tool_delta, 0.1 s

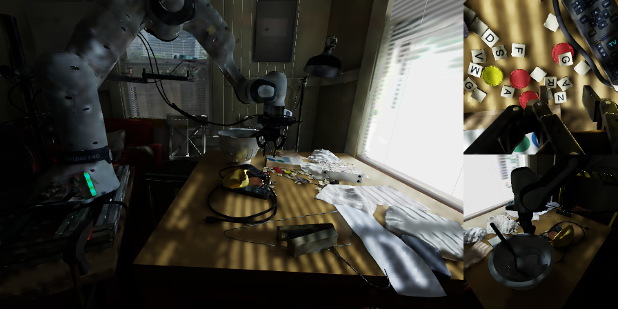R 175 240 827, -2 100 -1, -98 -2 20, 42. Camera 324, 0 28 96, 100 -2 0

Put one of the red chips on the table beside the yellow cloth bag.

R463466542502499491500
